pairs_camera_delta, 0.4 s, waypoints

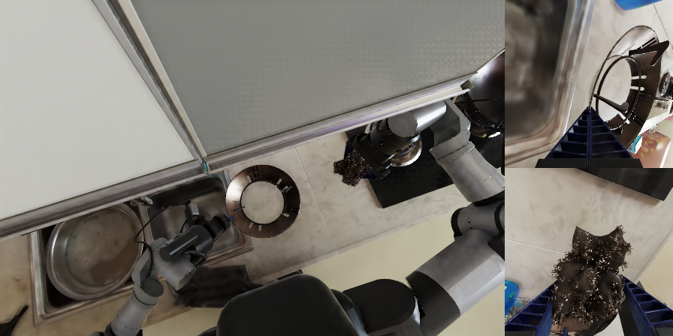R 324 -4 812, -10 36 93, 60 77 -24, 77. L -70 168 868, 46 -26 85, 58 -64 -51, 2. Camera 967, 0 -30 -95

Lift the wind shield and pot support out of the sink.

R: position x=+0 y=+0 z=+0 rotation rx=+0.1 ry=+0.0 rz=+0.0 grip=-37 | L: position x=+62 y=-78 z=+32 rotation rx=+0.0 ry=+0.3 rz=+1.4 grip=-2
